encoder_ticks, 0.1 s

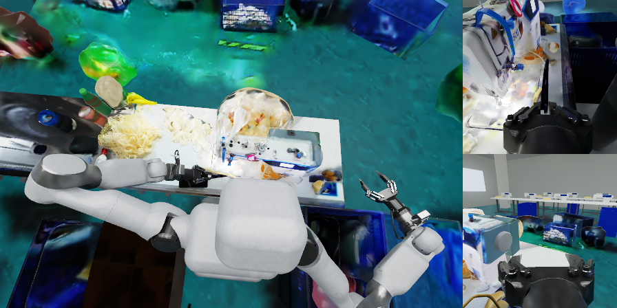R joints -117 45 99 86 52 -4 -75, 295 -570 215, 84 47 -26, 49 -87 1, 88. L joints 90 35 -13 -133 -55 -22 14, 254 120 92, 13 -75 -64, -99 -11 -7, 14. Camera 22 18 1155, 32 2 -95, 9 -100 1
713,2563,3173,3024,2641,2000,1193,88,3069,2446,1905,535,1417,1802,2205,14

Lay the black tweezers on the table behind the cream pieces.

713,2563,3173,3024,2641,2000,1193,88,3052,2512,1898,637,1365,1792,2350,0
